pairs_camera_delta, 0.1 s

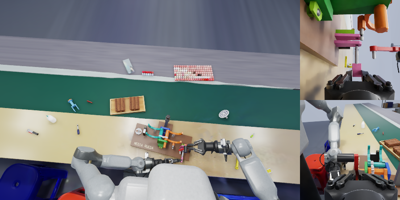R 213 285 1021, -89 13 43, 11 -87 48, 9. L 202 404 1121, 99 -10 7, 2 -46 -89, 23. Camera 1256, 1 -45 -90

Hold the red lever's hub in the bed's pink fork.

R: position x=+7 y=+1 z=+30 rotation rx=+1.5 ry=-6.2 rz=+6.4 grip=-9 | L: position x=+0 y=+0 z=+0 grip=-23
